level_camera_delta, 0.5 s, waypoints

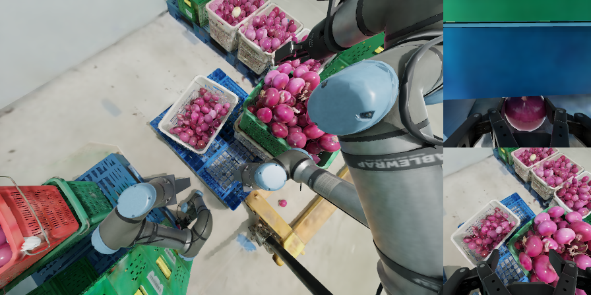R 239 325 356, -9 88 46, 98 0 19, 88. L -347 1352 -531, -73 32 -60, -63 0 77, 69. Camera 1381, 6 98 20, 100 -7 0

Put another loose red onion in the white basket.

L551471542499502498460
